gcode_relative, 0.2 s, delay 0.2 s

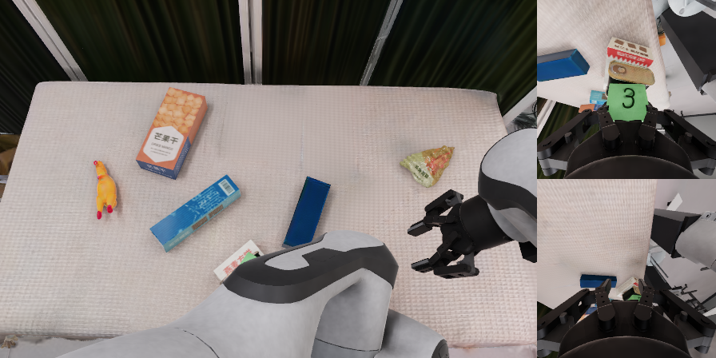R 318 -278 191, -11 48 -87, -98 10 18, 54. L 266 -13 129, 38 60 -71, -84 54 0, 57. Camera 168 -22 837, 39 -1 -92, -1 -100 0

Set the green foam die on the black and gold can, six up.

T2 G91 G1 X-1.0 Y0.1 Z-0.1 A0.0 B0.0 C0.0 S84.9
